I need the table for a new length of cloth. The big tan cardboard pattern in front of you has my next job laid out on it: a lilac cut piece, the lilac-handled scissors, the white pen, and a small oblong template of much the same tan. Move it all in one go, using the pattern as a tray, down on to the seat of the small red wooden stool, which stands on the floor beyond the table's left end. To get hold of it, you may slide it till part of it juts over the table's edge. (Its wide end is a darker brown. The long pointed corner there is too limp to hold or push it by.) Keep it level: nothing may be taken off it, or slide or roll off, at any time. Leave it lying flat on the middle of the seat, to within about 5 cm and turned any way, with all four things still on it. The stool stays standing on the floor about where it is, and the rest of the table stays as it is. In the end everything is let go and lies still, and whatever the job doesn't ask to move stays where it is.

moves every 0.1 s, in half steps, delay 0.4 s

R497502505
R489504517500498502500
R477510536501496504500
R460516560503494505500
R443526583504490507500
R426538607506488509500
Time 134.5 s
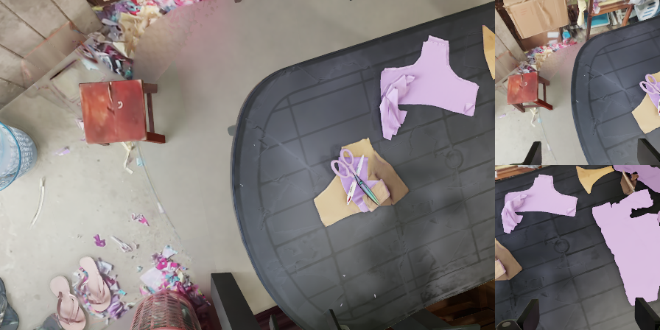C603 R728633179500589546600500500088 L548632183501589546600499499088

R410550627507484511500
R395562643509480512500
R381576654509478514500
R368590661510476516500
R359606665510474516500
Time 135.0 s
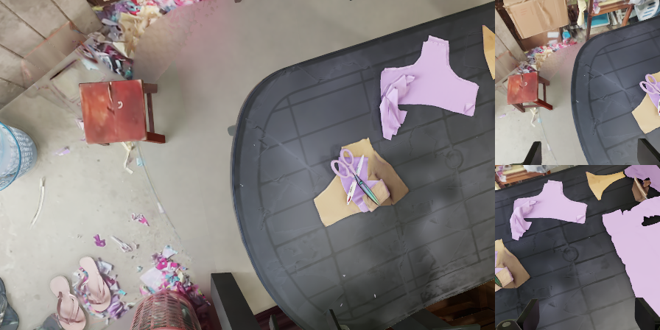C603 R722636189496588548600503503088 L548632183501589546600499499088

R352620662512472518500
R346636655512470518500
R344648646515468519500
R343662632515468519500
R346672617515466519500
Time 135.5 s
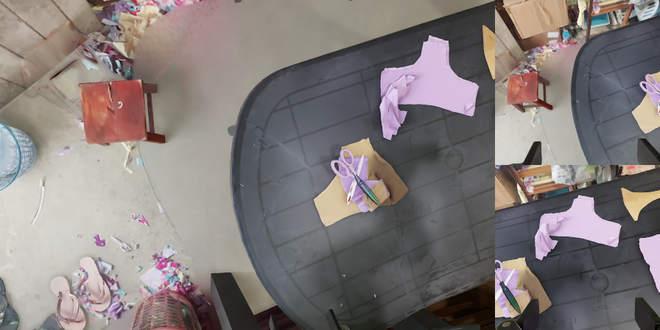C603 R704648212484585551598510515088 L548632183501589546600499499088

R350680597517466519500
R355684576517466519500
R363686555517466519500
R373684535517466519500
R384682514517466519500
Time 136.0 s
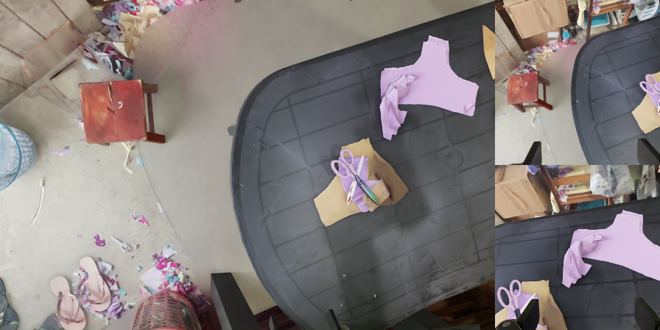C603 R681670234467579553593518531088 L548632183501589546600499499088

R394676495517468519500
R407668480516468517500
R419656467516470515500
R431644456513472513500
R442630450513474513500
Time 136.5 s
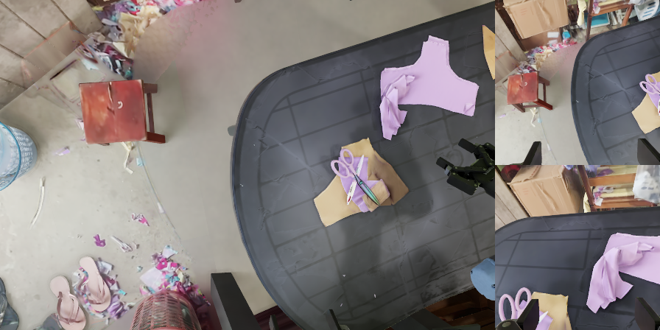C603 R661697243451570552584523549088 L548632183501589546600499499088

R451614447513478511500
R460598448510480510500
R469582452510484508500
R476564458508486506500
R484546467505490505500
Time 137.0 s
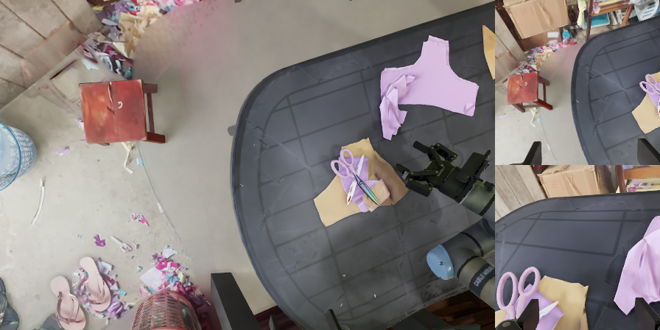C603 R649720238438562549574525562088 L548632183501589546600499499088

R489530478503494503500
R495516487
R496510493
R497504497
R497502497
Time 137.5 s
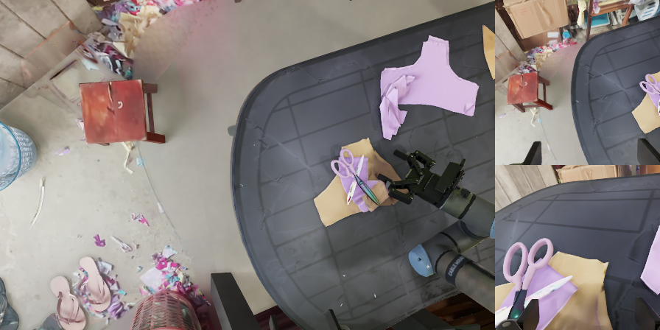C603 R645732232432557546568525569088 L548632183501589546600499499088

hold
hold
hold
hold
hold
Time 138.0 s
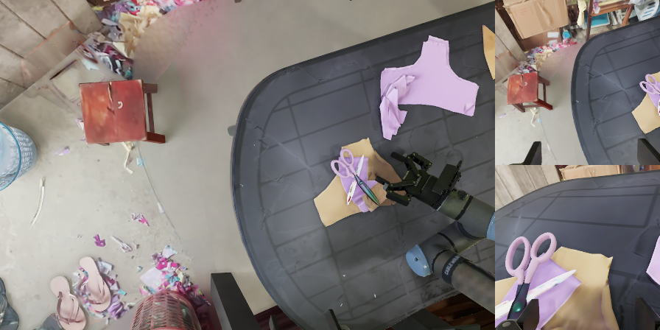C603 R644733231431556546567525570088 L548632183501589546600499499088

R500502498
R497502497
R495504495
R495504495
R495506495
R497506495
R497506495
R497506497
R497506497
R497506497
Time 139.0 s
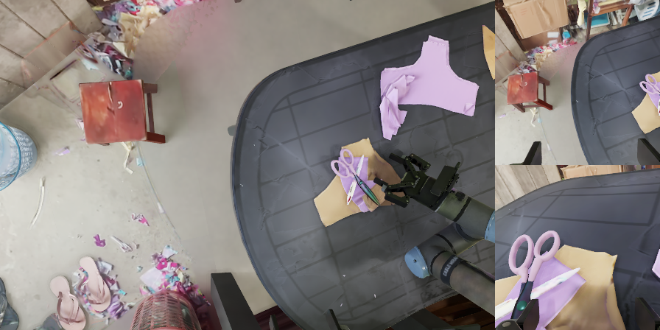C603 R643734230431556545566526570088 L548632183501589546600499499088

R498508498
R498508498
R500508500
R500508500
R500506500
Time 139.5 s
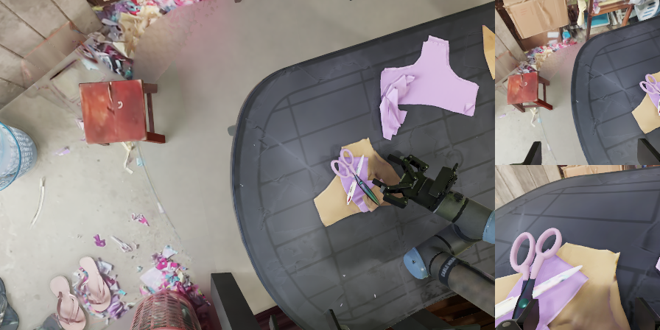C603 R642734229431556545566526570088 L548632183501589546600499499088

R500506502
R500506502
R500506502
R500506502
R500506502
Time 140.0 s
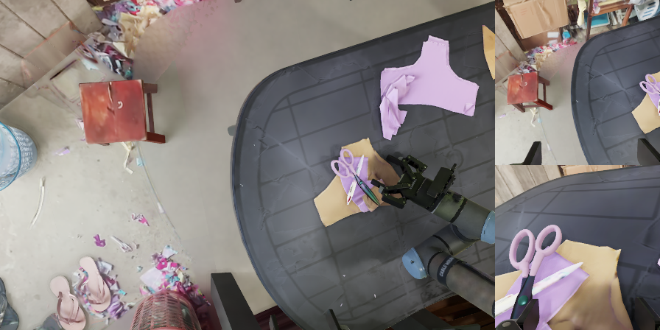C603 R642736229431556545566526570088 L548632183501589546600499499088

R500506500
R500506500
R500506500
R500506500
R502506500
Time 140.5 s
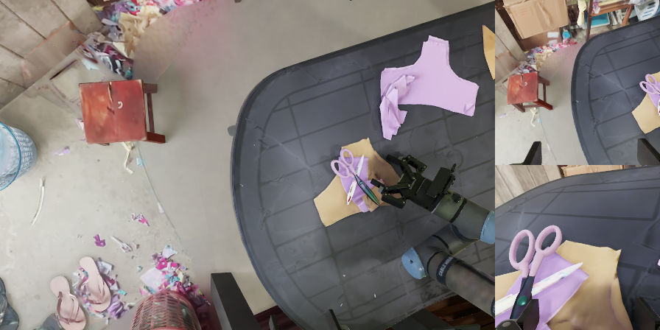C603 R642736229430555546566525570088 L548632183501589546600499499088

R502506500
R502506500
R502506500
R502506500
R502506500
R502502500
R502500500
R500500498
R497500497
R494500493
R489502488
R487502487
R486502485
R486502483
R486502483
R486502483
R486502483
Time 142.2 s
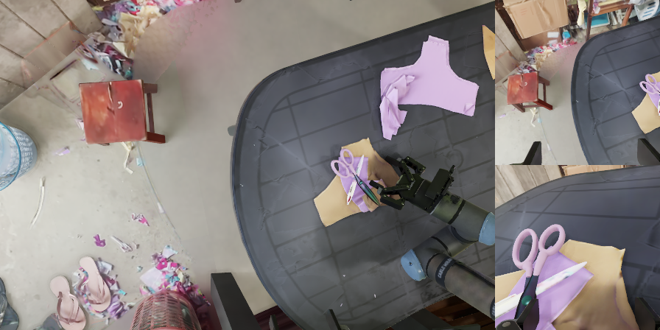C603 R641736228431556546566525570088 L548632183501589546600499499088

R489502486
R489502486
R489502488
R489502488
R492502492
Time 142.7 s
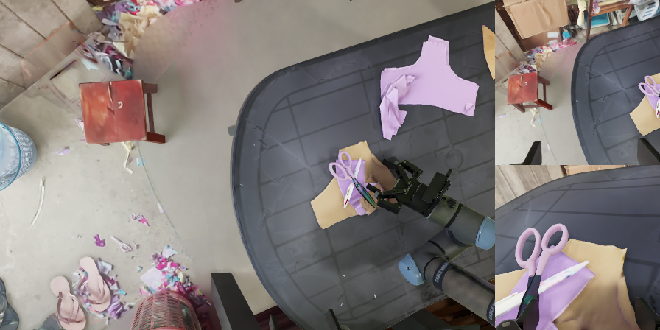C603 R639736225431556546566525570088 L548632183501589546600499499088

R494502491
R494502491
R494502491
R494502493
R494502493
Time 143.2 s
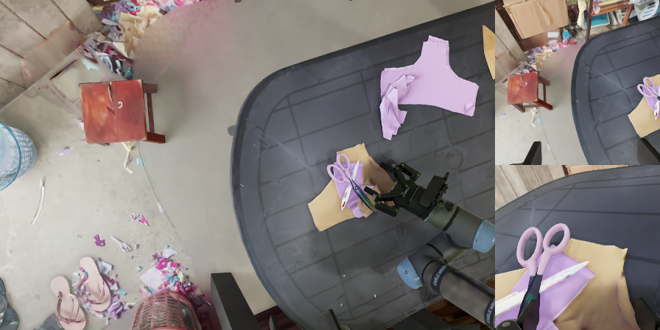C603 R637736224431556546566525570088 L548632183501589546600499499088

R494502493
R494502493
R494502493
R494502493
R494502493
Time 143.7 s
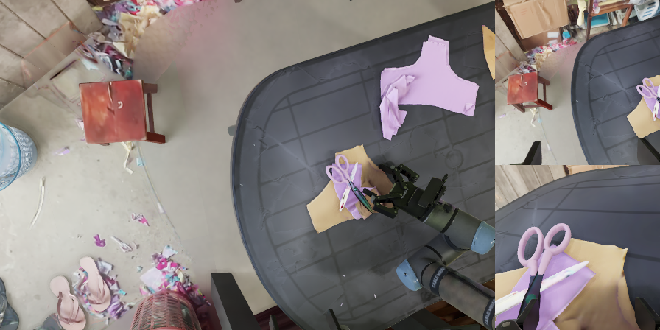C603 R636736223431556546566525570088 L548632183501589546600499499088

R497502495
hold
R502502500
R502502502
R505502503
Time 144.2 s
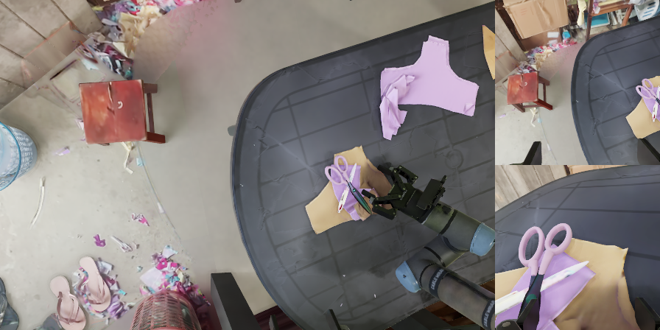C603 R635736222431556546566525570088 L548632183501589546600499499088

R505502503
R505502503
R503502503
R503502503
R503502503
R503502503
R503502503
R503502503
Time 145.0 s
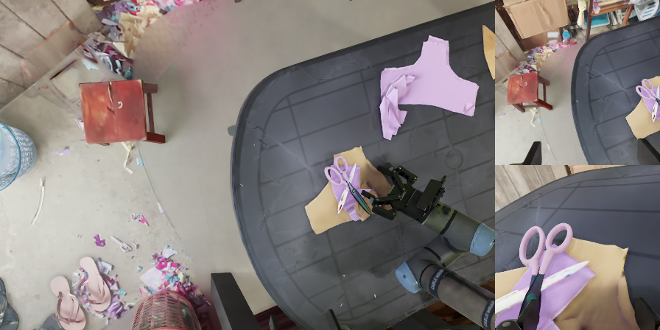C603 R635736221430555545566525571088 L548632183501589546600499499088

R503502503
R503502503
R503502503
R503502503
R503502503
R503502503
R503502503
R504504501
R504506501
R504506501
R502506502
R502506502
R502506502
R505506503
R505506503
R505506503
R502506502
R502506502
R502506502
R504506501
R504506501
R504506501
R502504502
R502502502
R502502500
R500502498
R497502495
R492502490
R489502486
R486502485
R484502483
R484502483
R484502483
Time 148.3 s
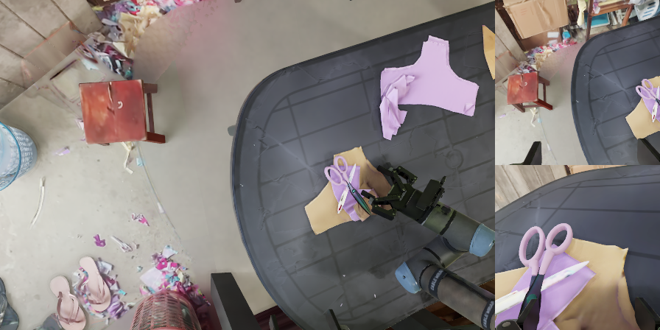C603 R635736221431555546566525570088 L548632183501589546600499499088

R484502483
R484502483
R484502483
R484502483
R486502483
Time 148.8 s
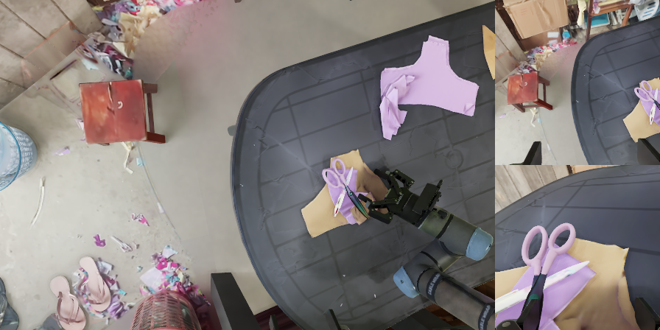C603 R633736219431556546566525570088 L548632183501589546600499499088

R486502483
R486502483
R484502483
R484502483
R484502483
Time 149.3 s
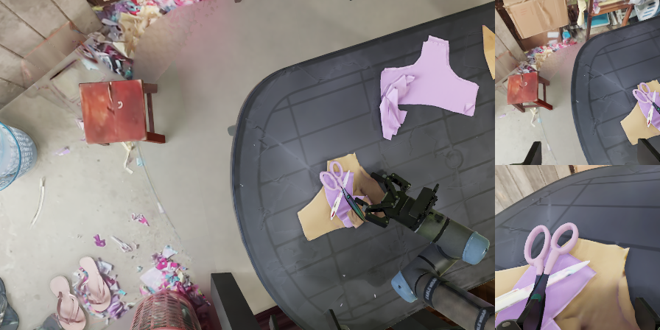C603 R630736216431556546566525570088 L548632183501589546600499499088

R484502483
R484502483
R484502483
R484502483
R484502483
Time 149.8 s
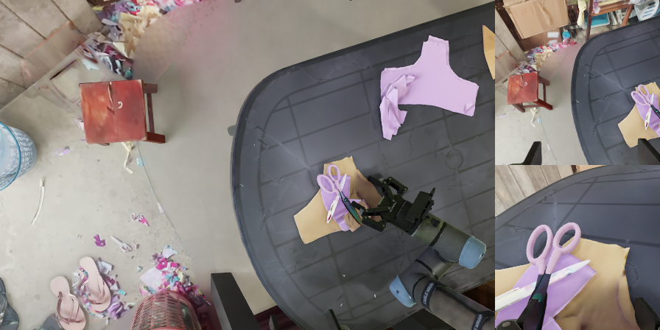C603 R628736214431556546566525570088 L548632183501589546600499499088

R484502483
R486502483
R486502483
R486504483
R484504483
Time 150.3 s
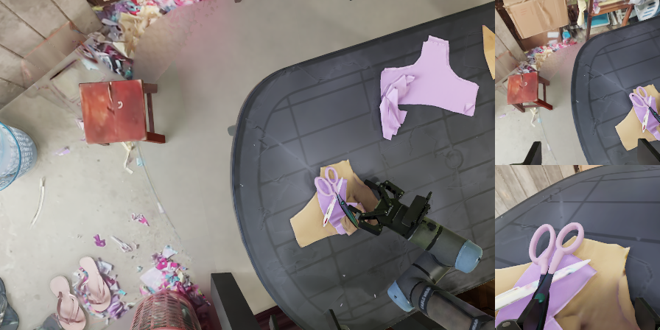C603 R625736211431556546566525570088 L548632183501589546600499499088

R484504483
R484504483
R484504483
R484504483
R486504483
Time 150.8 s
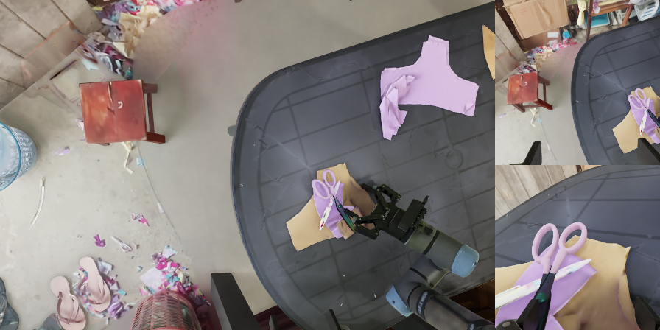C603 R623736209431556546566525570088 L548632183501589546600499499088

R486504483
R486504483
R486504483
R484504483
R484504483
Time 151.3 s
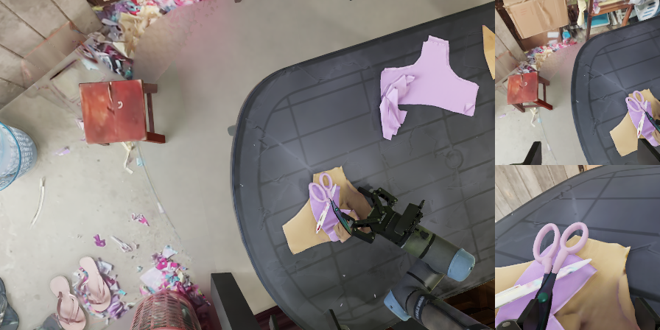C603 R621736206430555546566525570088 L548632183501589546600499499088

R484504483
R484504483
R486504483
R486504483
R486504483
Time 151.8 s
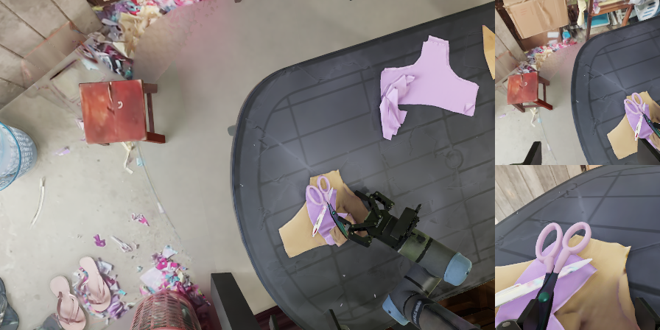C603 R618736204430555546566525570088 L548632183501589546600499499088

R489504486
R489504488
R491504488
R492504490
R494504491
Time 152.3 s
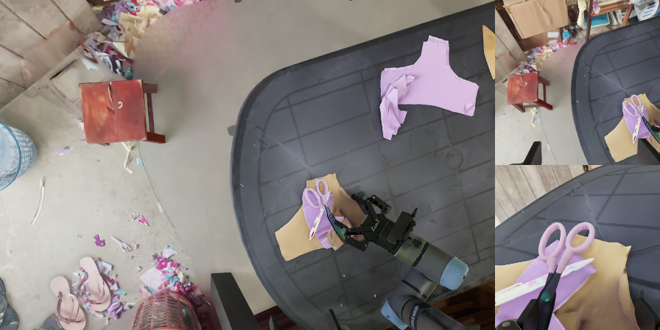C603 R616736202430555546566525570088 L548632183501589546600499499088

R494504491
R494504491
R494504491
R494504493
R494504493
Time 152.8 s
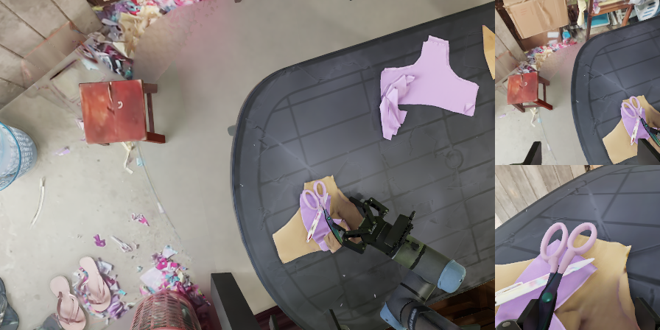C603 R614736200430555546566525570088 L548632183501589546600499499088

R494504493
R494504493
R494504493
R494504493
R494504493
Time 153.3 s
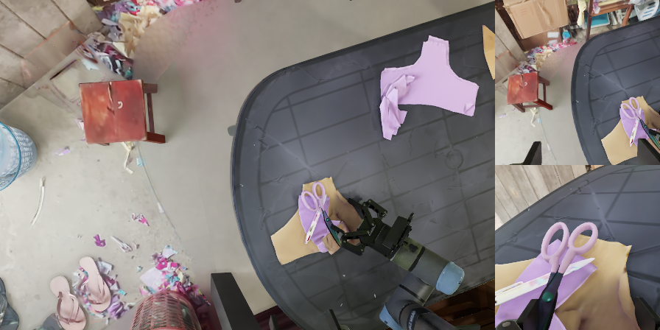C603 R613736199430555546566525570088 L548632183501589546600499499088

R497504495
R499504496
R502504500
R504504501
R505504503
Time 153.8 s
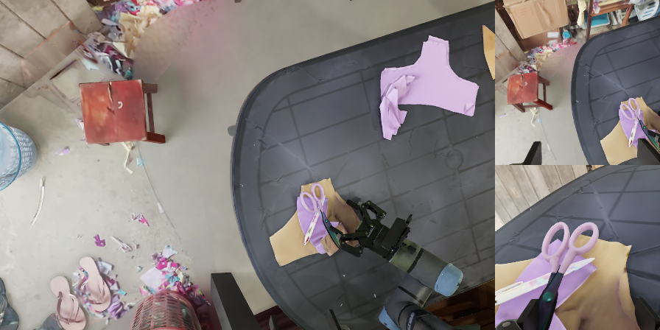C603 R612736198430555546566525570088 L548632183501589546600499499088

R505504503
R505504503
R505504503
R505504503
R503504503
R503504503
R503504503
